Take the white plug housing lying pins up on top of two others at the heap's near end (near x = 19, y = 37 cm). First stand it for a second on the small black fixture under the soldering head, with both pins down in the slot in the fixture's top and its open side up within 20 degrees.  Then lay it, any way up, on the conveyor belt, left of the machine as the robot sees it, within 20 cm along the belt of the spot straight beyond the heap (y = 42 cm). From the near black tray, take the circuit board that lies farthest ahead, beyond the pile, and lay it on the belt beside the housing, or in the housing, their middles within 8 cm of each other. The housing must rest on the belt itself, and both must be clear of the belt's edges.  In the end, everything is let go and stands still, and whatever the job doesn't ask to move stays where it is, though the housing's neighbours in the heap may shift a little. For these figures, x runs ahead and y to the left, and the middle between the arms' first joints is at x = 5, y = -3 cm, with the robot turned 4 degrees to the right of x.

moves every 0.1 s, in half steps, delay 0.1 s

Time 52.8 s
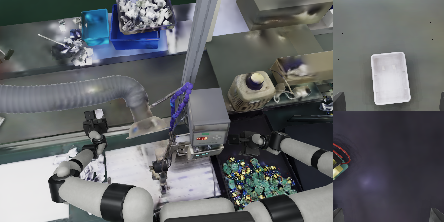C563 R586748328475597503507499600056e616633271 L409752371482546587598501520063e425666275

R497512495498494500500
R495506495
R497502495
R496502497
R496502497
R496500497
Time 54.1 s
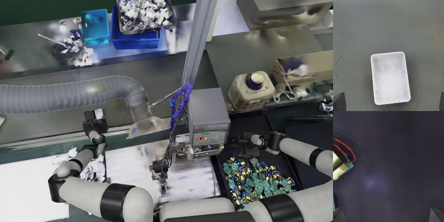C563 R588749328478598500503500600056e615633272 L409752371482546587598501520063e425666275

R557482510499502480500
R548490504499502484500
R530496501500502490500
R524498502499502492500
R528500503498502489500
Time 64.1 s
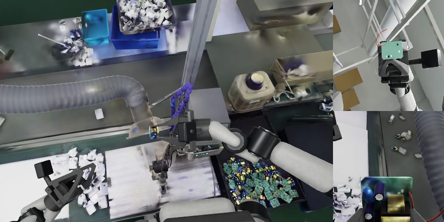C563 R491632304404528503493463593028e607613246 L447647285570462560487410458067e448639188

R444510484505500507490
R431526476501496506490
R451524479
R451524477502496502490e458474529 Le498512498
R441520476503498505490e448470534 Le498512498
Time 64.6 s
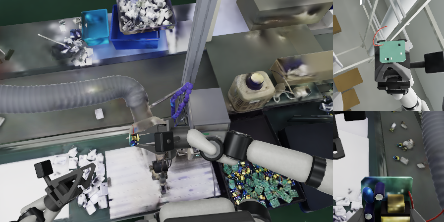C563 R479635300403523503494460592028e600607255 L447647285570462560487410458067e448639188

R432526472504498503490
R452516482
R462514487502498502490
R465510492501498504490
R465512490
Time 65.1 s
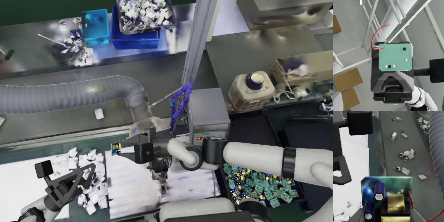C563 R466639296402519502493459591028e589602263 L447647285570462560487410458067e448640188

R473512489502500502490e464488510
R479508492e467488502
R483508495
R486504498502500502490
R490502500
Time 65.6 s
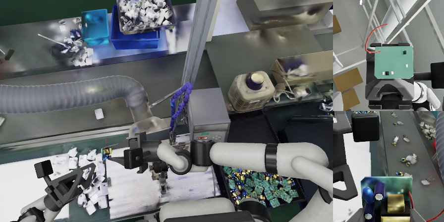C563 R460641293402518501493458591028e582599267 L447647285570462560487410458067e448640187

R490504498
R490504498
R490502498e481492495
R492500499e481492491
R496502499
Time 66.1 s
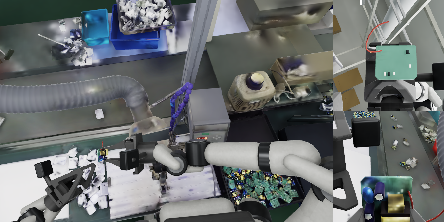C563 R458642293401516501494458591028e579599268 L447647285570462560487410458067e448640187

hold
hold
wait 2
L516490513
L530480524502498498500
L527484519
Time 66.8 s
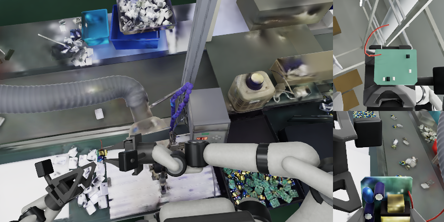C563 R457642292401517501493458590028e578598267 L448645286570461560487410458067e448640188

L520488514
L516488515
L520484514e507474505
L509492508e507472505
L507496507
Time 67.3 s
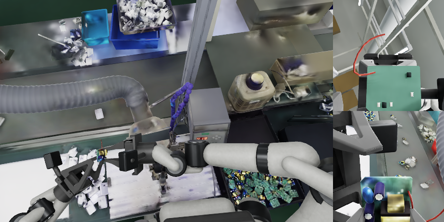C563 R457642292401517501494458590028e578598267 L454642290570461560487411457067e449636189

L509496508
L511492508
L509494508
L509494508e507476507
L510494510e507472507
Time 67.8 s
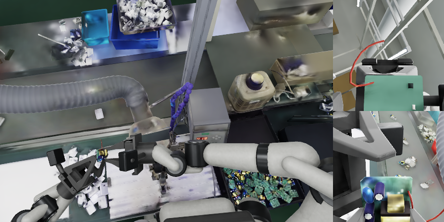C563 R457642292401517501494458590028e578598267 L456641292570461560486411457067e449634189

L505496505
L502500500500498500460
L498498500502498500460
L500498500502498500460
L500498500502498500464
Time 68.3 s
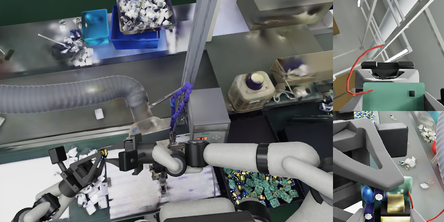C563 R457642292401517501494458590028e578598267 L457640293570461560487411457037e449631190

L498498500502500500464
L500500500500500500464
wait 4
R500500500500500502522
R500500500500498502522
R500500500502498500521
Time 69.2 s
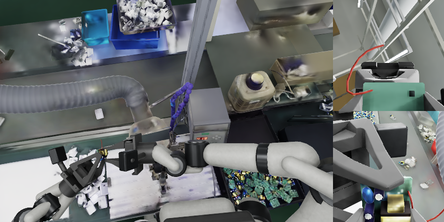C563 R457642293401516501494458590037e578598267 L457640293570461560487411457037e450631190

hold
hold
hold
hold
R514500500 L476506500
R529496499 L453516500499498504490
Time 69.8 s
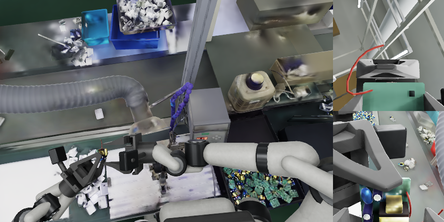C563 R457642293401516500493457590049e578598267 L457640293569460560487411457037e449631191

R534490504 L446540505494494511490
R531490499 L458554509491494515490
R522494500 L466550508493496515490
R522496500 L468550509493496515490
R522496500e515502472 L466558508493494517490
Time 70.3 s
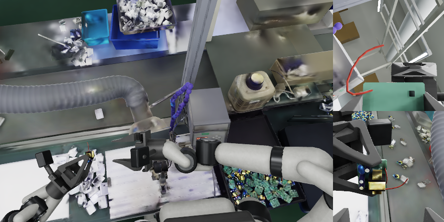C563 R464640294401516501494457590049e584600263 L445649294569470565498409460037e446630194

R524494502e515502470 L464564508491492519490
R520488503 L466564508491492519490
R520486503 L466568510490490521490
R522490504 L464574510488490522490
R514492500 L476548508491494515490
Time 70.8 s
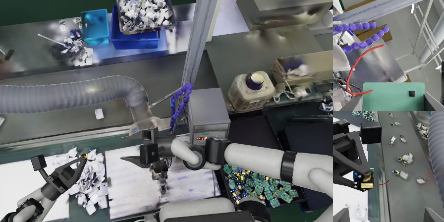C563 R470640296401517501494457590049e588601259 L436664296567485573517407466037e443629197

R514494500 L478548510491494515490
R518496501 L473562514489492518490
R522494504e511504473 L467574515486490522490
R522492504e511504471 L468572521488490524490
R521486506 L471572525488490524490
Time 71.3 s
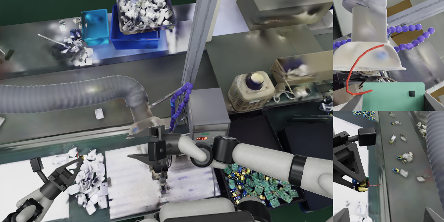C563 R474639297402517500493458590049e591602255 L428678299562501578533409474037e440628201

R521482510 L478566523486492520490
R524484512 L481562527488490522490
R526486513 L480564535487488526490
R522488512 L486556532488490520490
R522490514 L490552537489492518490
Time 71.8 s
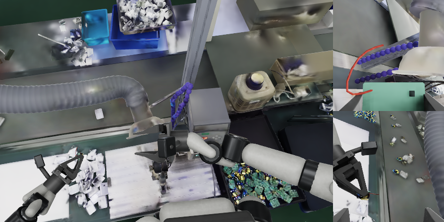C563 R479636299401516499492457590049e595604251 L422693305551521583554417487037e436628207

R524490512 L489558543488490522490
R524492514 L492552537488492520490
R513494508 L494554537489490518490
R506498503e496498489 L489560541488488522490
Re494496489 L496554536489492518490
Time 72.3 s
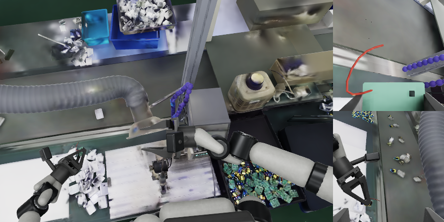C563 R483635301401516500493457590049e598606249 L417706314537537585569428500037e432627215

L495552538491492519490
R496494497 L489558541488488524490
R498496498 L494556535488490520490
R498496500 L495554538489492518490
L489562539488488522490
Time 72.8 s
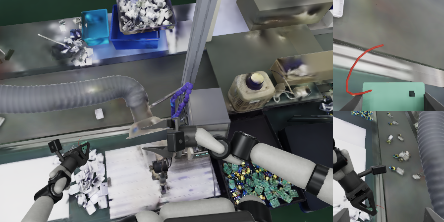C563 R484635301401516500493457590049e597605247 L414718324522549585581443512037e427629227

L492554535488490520490
L491550539489492518490
L480554545490490521490
L486550544491490519490
L490548547491492517490
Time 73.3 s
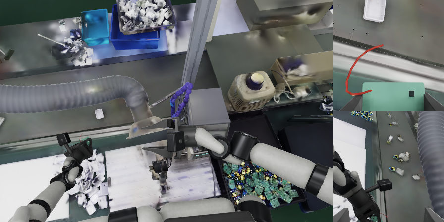C563 R484635301401516500493457590049e597605248 L410731333504559581588460525037e423634242

L481548552491492517490
L481544553491492517490
L485544554491492515490
L480544557493492515490
L479542561493492515490
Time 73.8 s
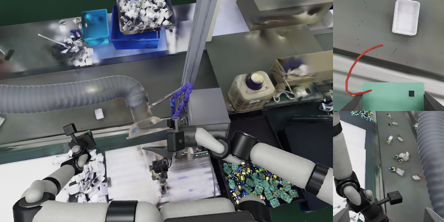C563 R484635301401516500493457590049e597605248 L404741345489563577591476533037e422641257

L494530537494496509490
L493530539494496509490
L480536547492494511490
L477542561492492513490
L497530540495496507490
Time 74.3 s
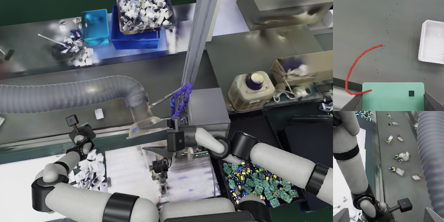C563 R484635301401516500493457590049e597605248 L397748357477565573591488539037e424650270

L497536538495496507490
L484540548494494511490
L483544554494494511490
L505534539495500505490
L505534527495500503490
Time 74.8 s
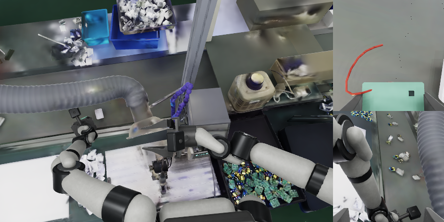C563 R484635301401516500493457590049e597605248 L393755369469565570590496544037e429661281

L500532526
L498528526497500504490
L510528522
L511524520
L505518515
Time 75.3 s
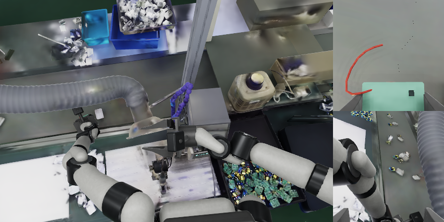C563 R484635301401516500493457590049e597605248 L391761374466565568589499545037e435669288

L506516511498500502490
L508514512
L508512512
L507512509
L505512509
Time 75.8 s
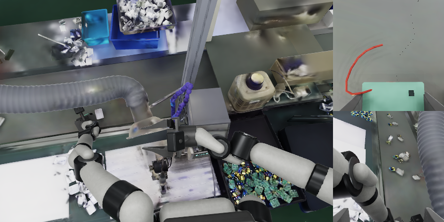C563 R484635301401516500493457590049e597605248 L391763377465565568589500545037e438672291

L507512507
L509508506
L510504504
L508502503
L506502503
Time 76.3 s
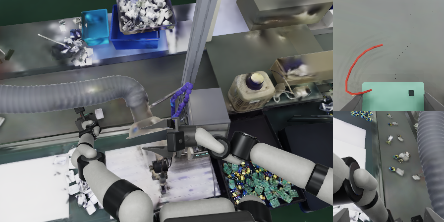C563 R484635301401516500493457590049e597605248 L391764377466565568589500545037e440674292

L506502503
L504500503
hold
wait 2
L500506500
L500512500
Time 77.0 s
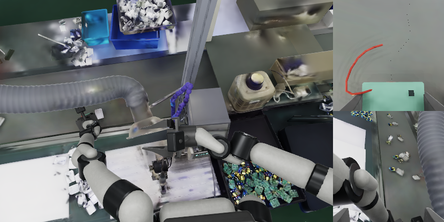C563 R484635301401516500493457590049e597605248 L391765378466565568589500545037e440674292

L502514498
L504518499
L502516500
L502514498
L504516499
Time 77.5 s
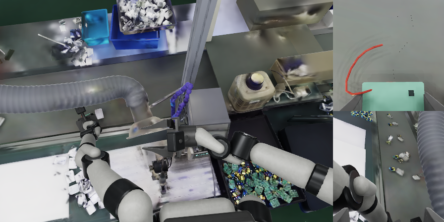C563 R484635301401516500493457590049e597605248 L391767378466565568589500545037e442677293

L504516501
L502514498
L506516499
L502516500
L504516499
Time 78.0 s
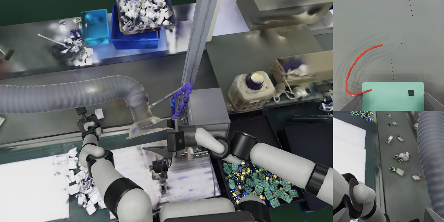C563 R484635301401516500493457590049e597605248 L391770378466565568589500545037e445680295

L507522495
L500500500500500500490
L500500500
hold
hold
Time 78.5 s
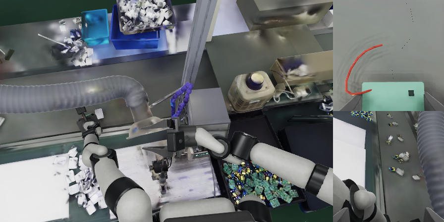C563 R484635301401516500493457590049e597605248 L390770379465564568589500545037e447681296

L502502498500500500514
L502502498500500500511
L500502500500498500510
L496500497
hold
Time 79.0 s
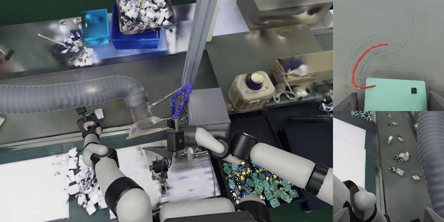C563 R484635301401516500493457590049e597605248 L390770379465564568589500545046e448681296

hold
L496498501
L499488496
L504478490
L507466483502502500500
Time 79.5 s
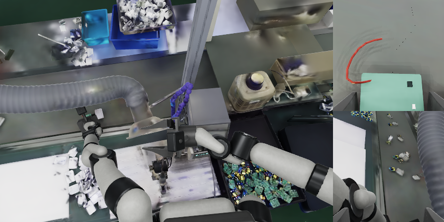C563 R484635301401516500493457590049e597605248 L392770378466565568589500545046e445679295

L498452477
L494438466502504502500
L498428463502506502500
L501424462502506502500
L503424462504508503500
